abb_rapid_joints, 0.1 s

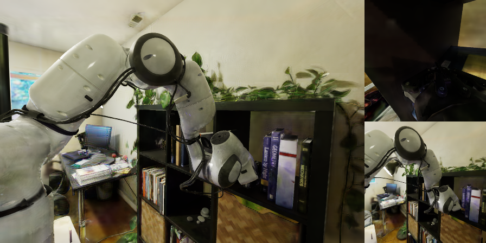R joints -28 38 6 -115 -15 204 94, 722 -249 21, 74 -16 -65, 63 -15 76, 0. Camera 12 -453 327, 72 69 -7, 69 -72 2
MoveAbsJ [-28.3,38.2,5.7,-114.7,-14.9,203.6,93.7], vmax, fine, tool0;
g_MoveTo 0.0;

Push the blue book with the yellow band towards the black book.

MoveAbsJ [-27.9,38.5,4.8,-113.9,-13.7,203.4,93.0], vmax, fine, tool0;
g_MoveTo 0.2;
